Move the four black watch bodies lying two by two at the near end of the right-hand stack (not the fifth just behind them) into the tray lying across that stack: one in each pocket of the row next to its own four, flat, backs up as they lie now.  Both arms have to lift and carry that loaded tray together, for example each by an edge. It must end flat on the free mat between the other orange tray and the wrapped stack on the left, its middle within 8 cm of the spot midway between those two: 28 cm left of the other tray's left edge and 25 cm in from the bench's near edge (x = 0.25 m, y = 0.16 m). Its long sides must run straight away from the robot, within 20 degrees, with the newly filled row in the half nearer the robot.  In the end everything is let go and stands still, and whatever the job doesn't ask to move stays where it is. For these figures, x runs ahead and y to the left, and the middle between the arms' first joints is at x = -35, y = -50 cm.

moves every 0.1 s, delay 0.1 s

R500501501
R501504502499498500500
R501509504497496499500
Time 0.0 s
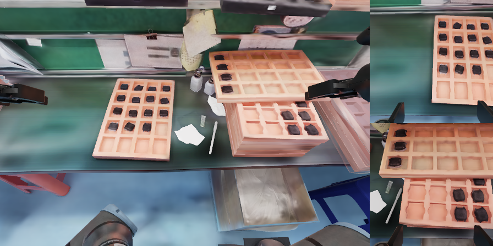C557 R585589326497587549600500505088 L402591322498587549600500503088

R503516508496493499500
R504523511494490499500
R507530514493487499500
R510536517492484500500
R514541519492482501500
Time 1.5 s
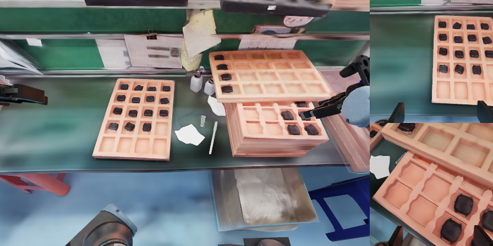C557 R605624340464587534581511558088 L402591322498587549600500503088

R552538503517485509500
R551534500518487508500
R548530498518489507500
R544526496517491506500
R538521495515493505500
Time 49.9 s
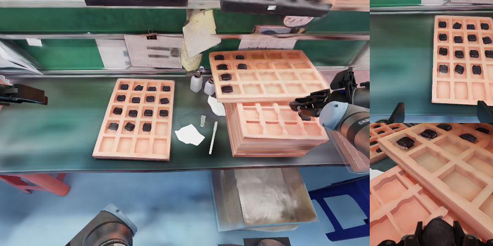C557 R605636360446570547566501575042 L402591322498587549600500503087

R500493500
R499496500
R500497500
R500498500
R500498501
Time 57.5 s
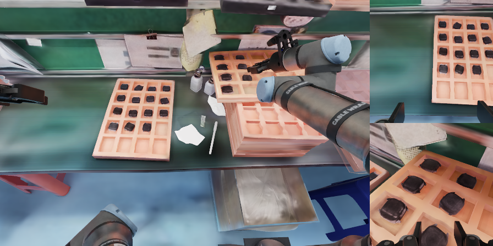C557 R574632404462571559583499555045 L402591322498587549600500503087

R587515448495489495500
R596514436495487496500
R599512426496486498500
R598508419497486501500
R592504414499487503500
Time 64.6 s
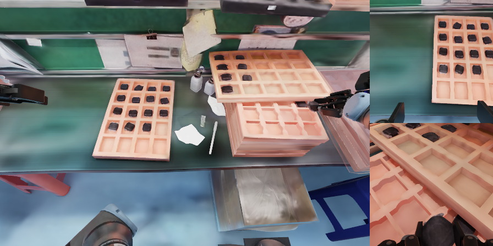C557 R624636360446570548567501574041 L402591322498587549600500503087

R500484500
R500489500
R500493500
R500495500
R500497500
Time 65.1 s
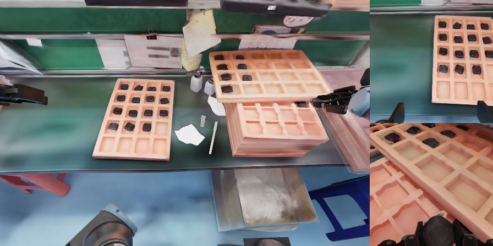C557 R624632360446570548567501574041 L402591322498587549600500503087

hold
hold
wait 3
R497502503
R488504509499501498490
R475507518497502497490
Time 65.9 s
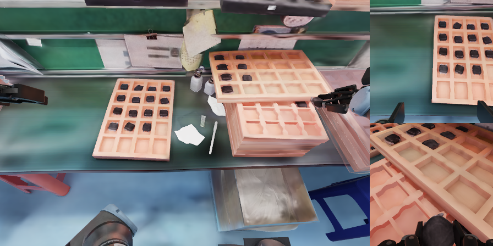C557 R624631360447570548567500574041 L402591322498587549600500503087

R459511528496505496490
R442512538495507495490
R427511545496510495490
R415508549498512496490
R406503549500514497490
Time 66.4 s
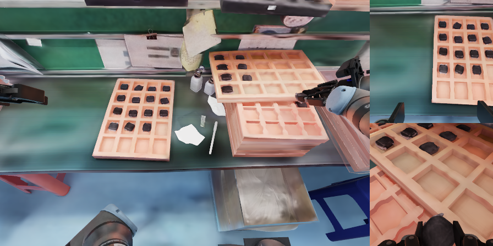C557 R608635371453574548571500570041 L402591322498587549600500503087

R402498545502515500490
R402493540504516502490
R409490532505515504490
R421489524505513506490
R440490516504510505490
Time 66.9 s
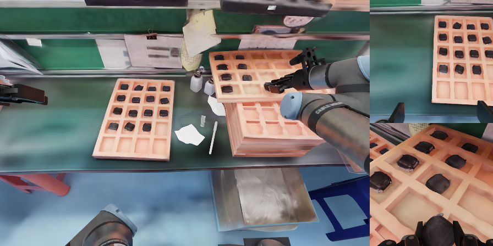C557 R580634384461573557581499558041 L402591322498587549600500503087

R461493510503506504490
R477496505502504503490
R488498502
R495500501
R498500500
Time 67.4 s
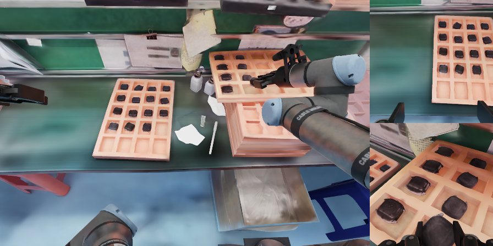C557 R570632386461570561584500554041 L402591322498587549600500503087

hold
hold
hold
R500507500
R500513500
R500518500
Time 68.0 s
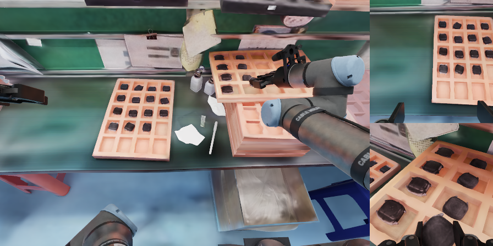C557 R570632386461569561585500553041 L402591322498587549600500503087

R500523501
R500518501
R500518501
R500518500
R500517500
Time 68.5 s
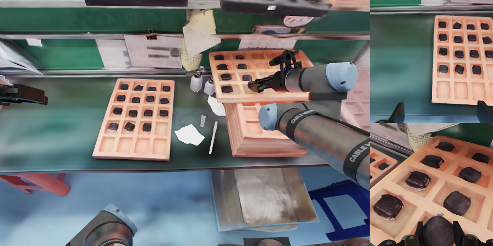C557 R570638386461569561585500553041 L402591322498587549600500503087

R500517500
R500514500
R500512500
R500509500499500499514
R500507500499500499506
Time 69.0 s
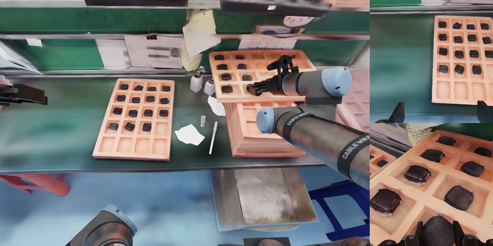C557 R570642386462569561585500553041 L402591322498587549600500503087

R500505500499500499506
R500504500500500500506
R500503500500500500505
R501502500
hold
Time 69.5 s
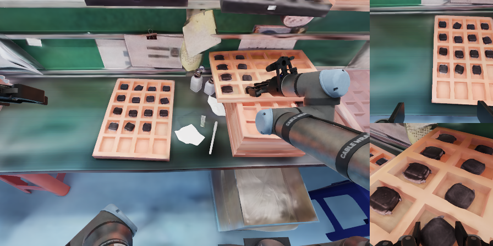C557 R570643386462570561585500553047 L402591322498587549600500503087

hold
R500497500
R500494500
R500489500
R500484500
R500479501
R500476501
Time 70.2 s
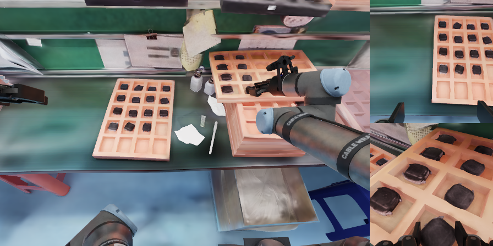C557 R570641386462570561585500553047 L402591322498587549600500503087

R500474501
R500473500
R500479500
R500485500
R500490500
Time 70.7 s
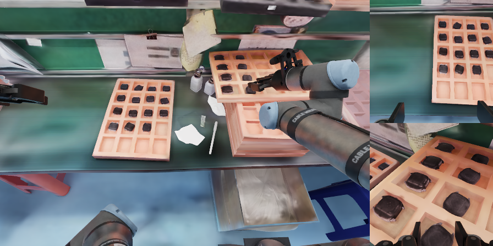C557 R570635386462570561585500553047 L402591322498587549600500503087

R500494500
R500496500
R500497500
hold
hold
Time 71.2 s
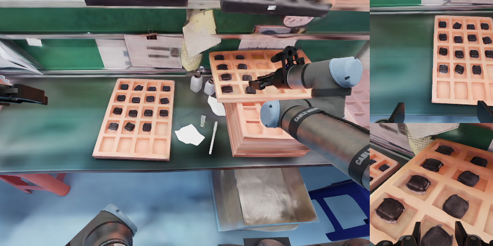C557 R570633386462570561585500553047 L402591322498587549600500503087

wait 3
L501500505501500499500
L504500518502501496500
L509500539504502491500
L518501564507504485500
L530503589508505478500
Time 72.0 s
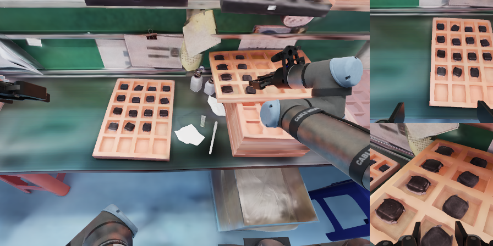C557 R570633386462569561585500553047 L403592327503586551600496502087

L546508611509507471500
L566516628508508465500
L557515603506507472500
L576523608503508468500
L597533609500510464500
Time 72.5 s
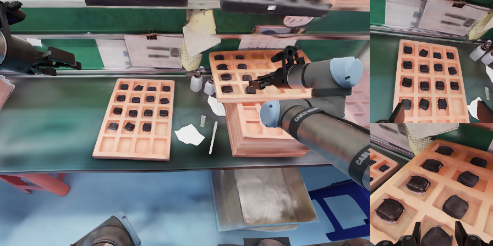C557 R570633386462570561585500553047 L418595360531577556594466494087

L582529586499509471500
L605540588496511466500
L581531561496509475500
L606543563493511470500
L629555559489513466500
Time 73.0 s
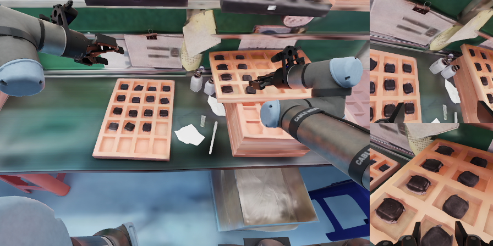C557 R570633386462570561585500553047 L446605385559563550577438487087

L609547545490511472500
L627558537486513469500
L595544523489510478500
L611554515486513476500
L621561504483515475500
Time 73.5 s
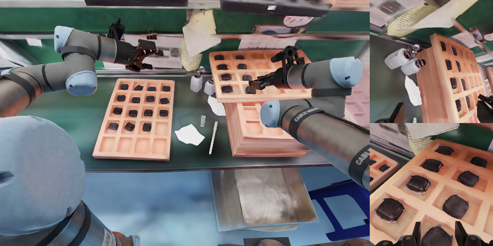C557 R570633386462570561585500553047 L480620398581547534554417488087

L598550500486512480500
L602555491484513480500
L596553484484513482500
L588550480485512483500
L571541481488510487500
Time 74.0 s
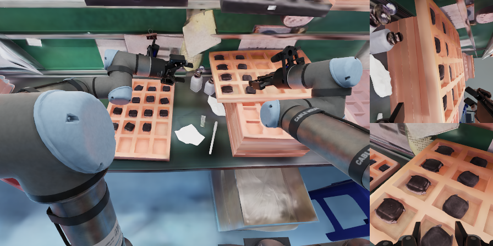C557 R570633386462570561585500553047 L511637396593532515533406497087

L548528486491507491500
L528517491495504495500
L514509495497502497500
L507504498
L503502499
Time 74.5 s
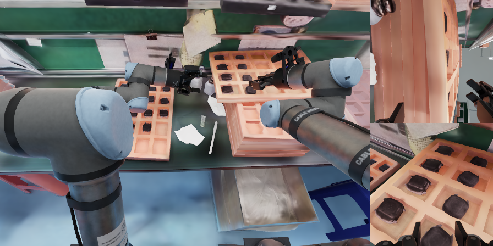C557 R570633386462570561585500553047 L523643392596526508526403502087

L502501500
hold
hold
hold
hold
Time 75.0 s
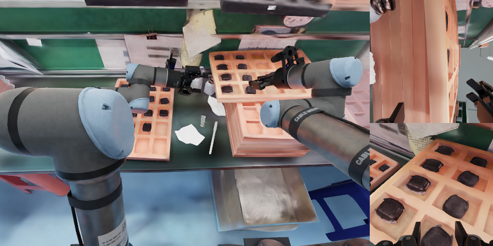C557 R570633386462570561585500553047 L523644392596526508525403502087

hold
R504500498498495494491 L501500502500500500473
R509501495496490488491 L502501504500501500473
R514501493494485482491 L503501506500501500473
R517501491493482479490 L504502507
R519502490492481477500 L505501507500501500484
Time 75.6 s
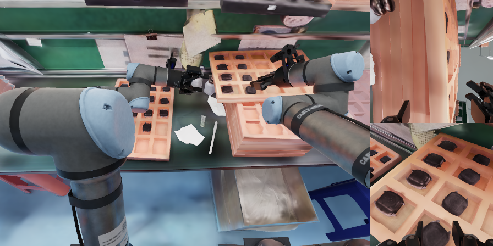C557 R572634385464576555579493560037 L524644393596526507526403502062

R520502489492480476500 L505501508
R520502489491480476500 L505501508
R520501489491480476500 L505502508
R520501489491479476500 L505502508
R520501489491479475500 L505502508500501500500
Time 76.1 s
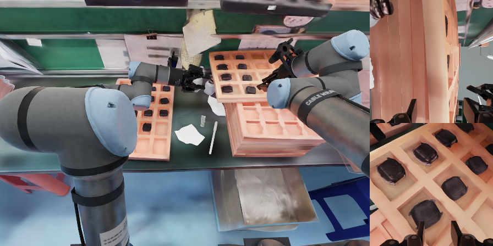C557 R578634382475588541562482576037 L525644396596526507525403502060

R520501489492479475500 L506502508
R520501489492479475500 L506502508
R520501490492479475500 L506502508
R520500490492480476500 L505502508500501501500
R520500490491480476500 L505502508
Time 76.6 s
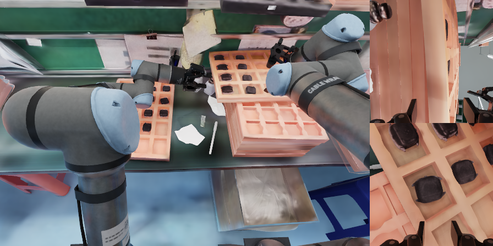C557 R584635379491595529538476589037 L527645398597525506525403501060

R520501490491480476500 L505502509
R520501490491479475500 L505502509500501500500
R520502490491479475500 L505502509
R520502491491479475500 L505502508
R520501491492479475500 L505502508500502500500
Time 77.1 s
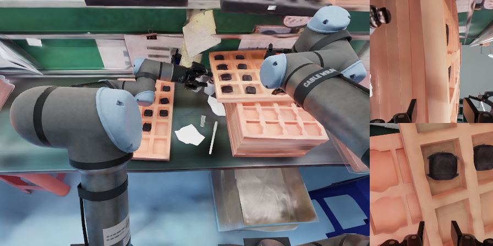C557 R591635375511597520512478597037 L529645401596526505526403501060

R517506494494484481500 L510503506
R513511497496489487500 L514504505
R510516500497494493500 L517505503
R507519501498497496500 L518505502
R505517502 L515505501
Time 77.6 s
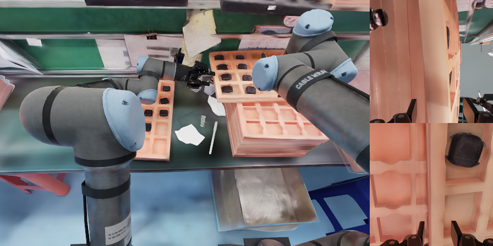C557 R595637374524596518496483598037 L532646402597526504526403501060

R504516503 L515504501
R504516503 L514504501
R503513502 L512504501
R503513502 L511504501
R503512502 L511504501
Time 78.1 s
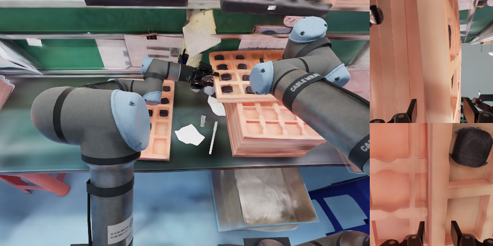C557 R596642375524595517496483598037 L537647403597526503526403501060

R503510502 L508503500
R502509501 L507502500
R502508501 L506502500
R501506501500500500463 L505502500500500500460
R501505501500500500463 L503501500500500500460
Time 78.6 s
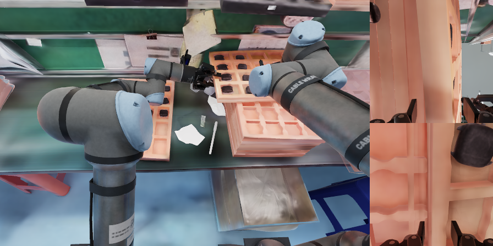C557 R597644375524595517496483598037 L539648403597526503526403501060

R501504500500500500463 L502501500500500500460
R501503500
R500502500500500500475 L500501500500499500460
R500502500500500500478 L500499500500500500465
R500501500500500500479 L500499500500500500466
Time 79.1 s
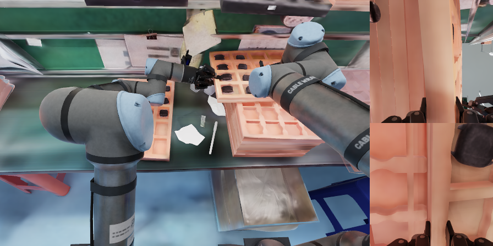C557 R597644375524595518496483598021 L539648403597526504526403501034

R500501500500500500479 L500499500500500500466
R500499500 L500497500
R500497500 L500495500
R500493500 L500492500
R500489500 L500488500
R500485500 L500483500
R500481500 L500480500
R500484500 L500483500
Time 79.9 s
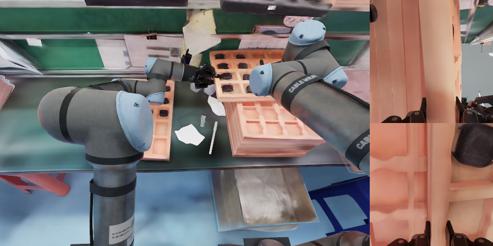C557 R597642375524595517496483599021 L539646403596526504526403501034

R500488500 L500487500
R500492500 L500492500
R500495500 L500495500
R500497500 L500496500
hold
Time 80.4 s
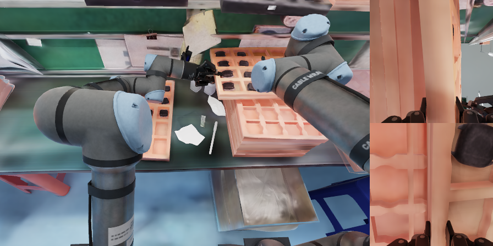C557 R597639375524595517496483598021 L539643403596526504526403501034

hold
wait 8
R494500498 L495501498
R489499496 L489500496
R483498494 L484499493
R480496492 L480497492
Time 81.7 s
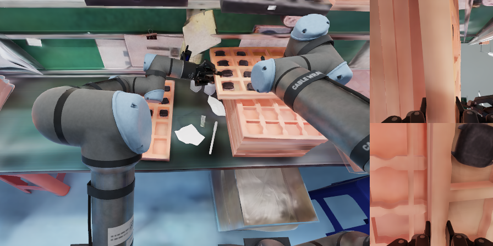C557 R595639375524595517496483598021 L538642402597526504526403501034

R478495492 L479496491
R478495491 L478496490
R483496493 L483497492
R482497493 L482498492
R482497493 L482498491500499500490
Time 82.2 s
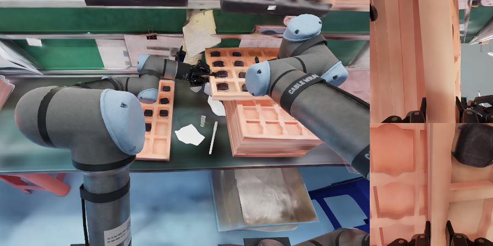C557 R589639373524595517496483598021 L532642400597526504526403501034

R480497493500499500490 L480498491
R479498492 L479499490
R478498492 L478499490
R478498492 L477499490
R478498492 L477499490
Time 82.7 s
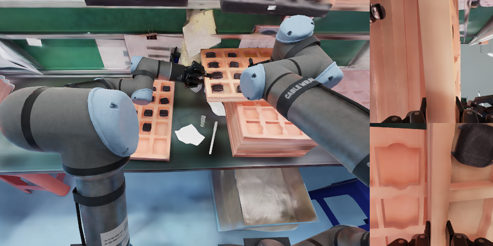C557 R583638371524595517495483598021 L526641397596526505526403501034

R478498492 L478499490500499500490
R478498492500499500490 L478499490
R478498492 L478499490
R478498492 L477499489499498500490
R478498492500498500490 L477500489
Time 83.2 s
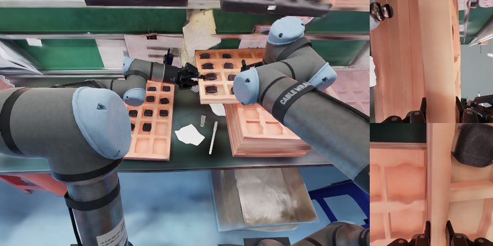C557 R577638368524595517495483598021 L519641395596526505526403501034

R478498492 L477500489
R478498492 L477500489
R478498492 L477499489
R478498493 L477499490500499500490
R478498493500498500490 L478499489
